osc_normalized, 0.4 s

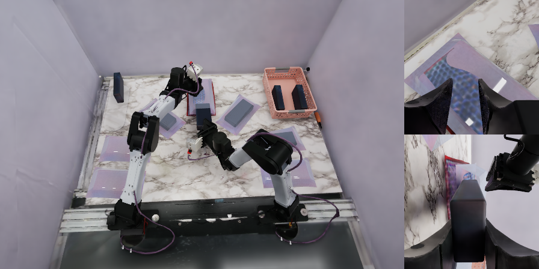R 401 1 74, 81 55 -17, 20 1 98, 34. L 625 17 94, 66 -68 -32, -72 -70 -2, 34. Camera -148 45 959, 49 -3 -87, -4 -100 1

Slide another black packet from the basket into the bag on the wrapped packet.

[0.168, 0.010, -0.118, -0.014, -0.101, -0.001, 1.00, -0.001, -0.006, 0.003, 0.009, -0.003, -0.011, 0.21]
